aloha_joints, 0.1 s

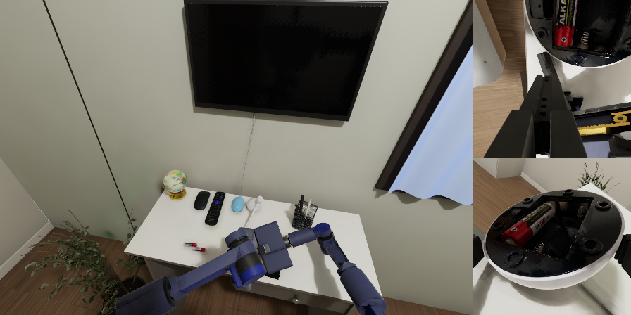R joints -69 91 88 -50 69 88 -137, 462 -43 44, -12 93 -35, 85 27 44, 81. L joints 51 112 -26 -67 -15 89 -147, 411 -51 70, 27 -14 -95, 94 -16 29, 0. Base. Camera 40 -3 783, 80 -2 -59, -2 -100 1
[0.888, 1.947, -0.461, -1.169, -0.263, 1.552, -2.565, 0.00, -1.210, 1.589, 1.541, -0.881, 1.199, 1.541, -2.399, 0.99, 0.000, 0.000, 0.000]

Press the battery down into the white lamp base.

[0.888, 1.947, -0.461, -1.169, -0.263, 1.552, -2.565, 0.00, -1.210, 1.589, 1.541, -0.881, 1.199, 1.541, -2.399, 0.79, 0.000, 0.000, 0.000]
